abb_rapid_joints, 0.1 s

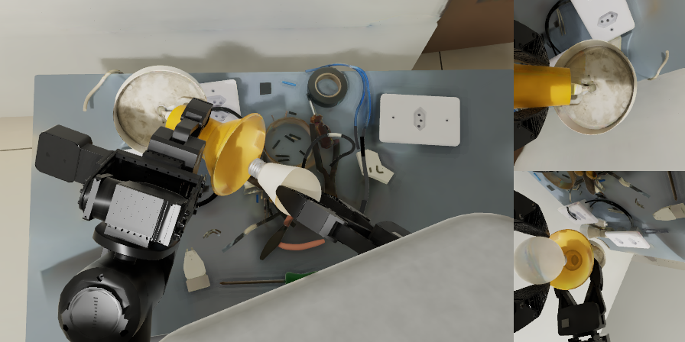R joints 19 -55 42 -129 95 12 3, 307 -32 193, 68 69 -25, -14 46 88, 59. L joints 12 1 -13 -125 88 14 71, 414 75 151, 57 -21 -79, 69 -39 61, 51. Camera 145 34 908, 26 -4 -96, -14 -99 0
T_ROB_R: MoveAbsJ [19.1,-54.9,42.2,-128.8,94.6,12.0,2.9], vmax, fine, tool0;
T_ROB_R: g_MoveTo 58.5;
T_ROB_L: MoveAbsJ [11.9,1.0,-12.8,-125.2,87.6,13.7,70.8], vmax, fine, tool0;
T_ROB_L: g_MoveTo 51.0;

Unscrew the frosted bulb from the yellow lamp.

T_ROB_R: MoveAbsJ [19.9,-55.3,41.7,-128.7,91.7,12.4,1.4], vmax, fine, tool0;
T_ROB_R: g_MoveTo 17.4;
T_ROB_L: MoveAbsJ [11.7,2.3,-12.0,-125.4,89.3,15.1,71.0], vmax, fine, tool0;
T_ROB_L: g_MoveTo 9.9;
